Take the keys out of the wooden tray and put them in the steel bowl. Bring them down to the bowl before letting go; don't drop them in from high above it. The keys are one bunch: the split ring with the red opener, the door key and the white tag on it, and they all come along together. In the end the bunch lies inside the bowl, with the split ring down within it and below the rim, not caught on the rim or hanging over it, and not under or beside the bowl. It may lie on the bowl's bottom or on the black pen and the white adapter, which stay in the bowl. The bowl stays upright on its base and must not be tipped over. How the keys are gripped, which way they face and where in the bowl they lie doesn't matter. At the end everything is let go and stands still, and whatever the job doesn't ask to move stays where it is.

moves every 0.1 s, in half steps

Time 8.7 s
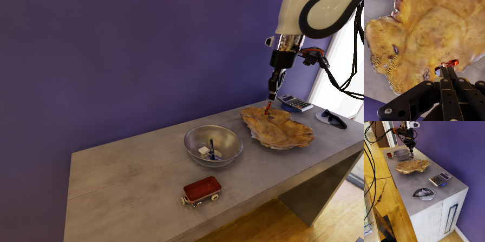C532 R588578405500600500436500423004e658442341

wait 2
R498504502
R498502502
R498502502
R498502502
R498502502
R498502502
R498502502
R490500498
R484498493
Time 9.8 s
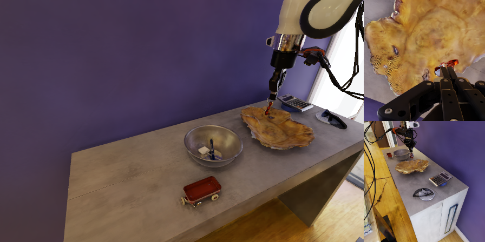C532 R588578405500600500436500423004e658442340

R463490477
R445484464
R416476445
R395472430
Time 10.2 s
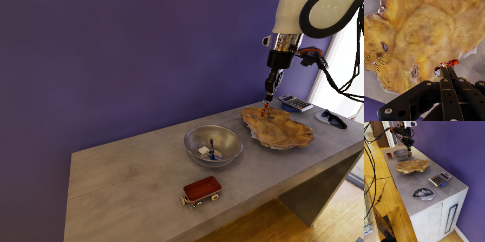C532 R581576399499600501436500423004e656442339

R375474415
R362480407
R356494403
R352510405
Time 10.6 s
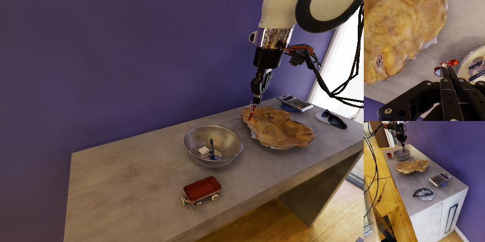C532 R562572384498600501436500423004e652443335

R357524413
R363534419
R381538434
R396538448
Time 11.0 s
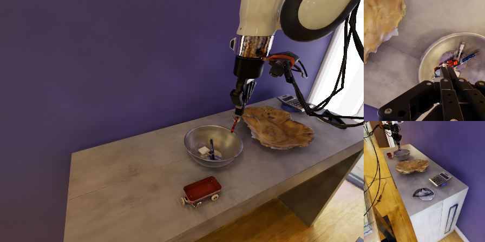C532 R545575370498600501436500423004e642448334

R421532467
R441524480
R462516491
R474510497
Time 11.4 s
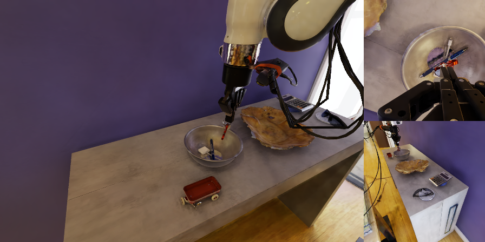C532 R538578367499600501436500423004e637452334

R482506499
R486506499
R486506497
R488506496
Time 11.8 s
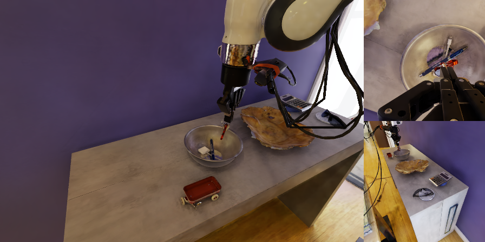C532 R537578367499600501436500423004e636453335

R488506496
R490504498
R494504500
R498500502
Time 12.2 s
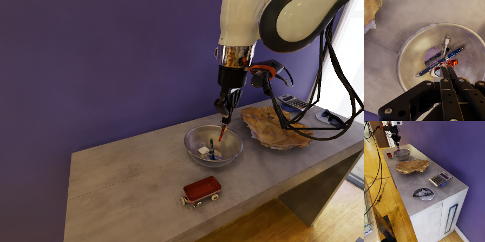C532 R535578366500600501436500423004e635454335

R502500504
R504498502
R504498500
R502498498
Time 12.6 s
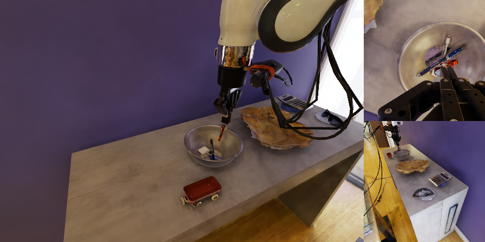C532 R535579367500600500436500423004e634454336

R502498498
R502498498
hold
R504498500
R504498500
R504506504
R504514510
R505544514
R505572518
R503600516
R496614512
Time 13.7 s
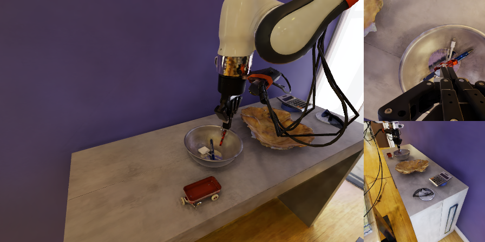C532 R537586368502600500435501424004e632457337

R492602508
R490582508
R488556508
R486538511
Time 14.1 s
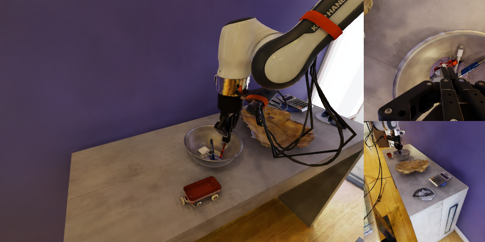C532 R538598367502600499435501424004e627462339

R484522513
R484514513
R484508513502498504528
R486506513502498504528
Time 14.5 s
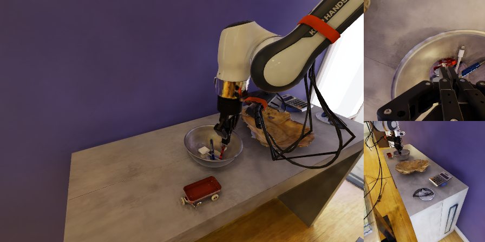C532 R537599368502600499435501424011e627463339

R486506513502498504526
R490506510502498504516
R494494508502498502508
R496478504
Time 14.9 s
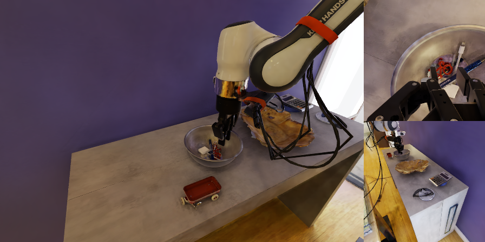C532 R536599369501600500436500424033e627463339

R496440504
R500404502
R506374500
R514356495
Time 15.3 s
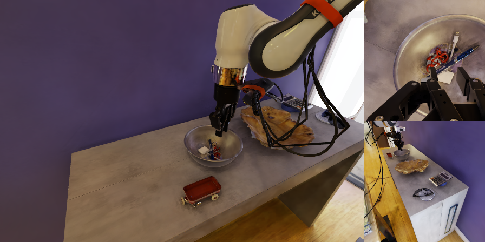C532 R534591370499600501436500423033e629461339

R518378493
R520408491
R522448489
R520478489
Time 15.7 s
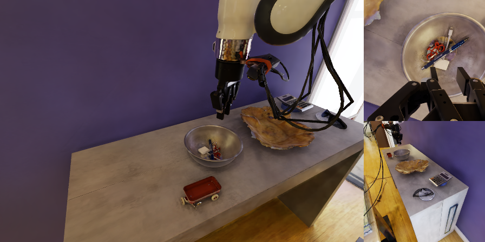C532 R534575370499600501436500423033e635454336

R520494487
R520498487
R518498487
R518498489
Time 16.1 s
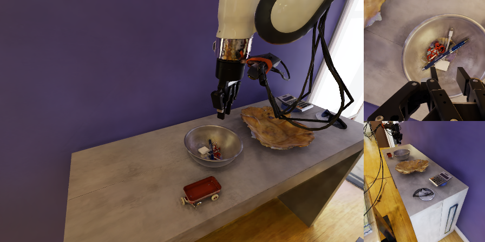C532 R534575370499600501436501423033e635454336

R516496489
R512494492
R510494492
R506494494
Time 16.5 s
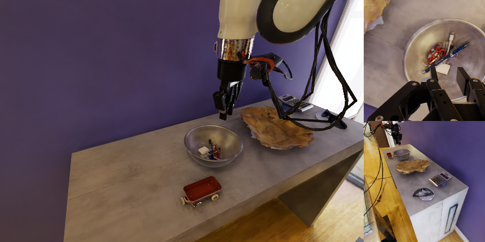C532 R536575369501600501436501423033e636453336

R504496496
hold
hold
hold
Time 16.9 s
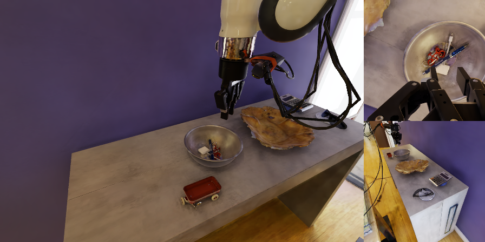C532 R536574369501600500436501423033e636453335

hold
hold
hold
hold
